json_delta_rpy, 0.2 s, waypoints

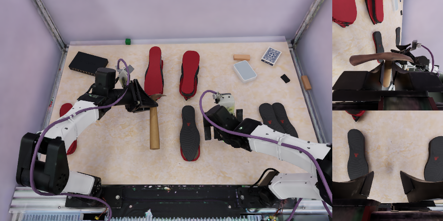R 236 -159 81, 65 0 -76, 7 -100 6, 86. L 294 95 175, 34 -80 -48, -7 -54 84, 22. Camera -165 15 956, 49 3 -87, 1 -100 -3

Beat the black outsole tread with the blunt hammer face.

{"right": {"position": {"x": 36.3, "y": 78.5, "z": 15.6}, "rotation": {"roll": 3.7, "pitch": -4.5, "yaw": -3.6}, "grip": 0.99}, "left": {"position": {"x": -6.5, "y": 78.2, "z": -43.2}, "rotation": {"roll": 24.6, "pitch": 8.2, "yaw": 6.5}, "grip": 0.00}}
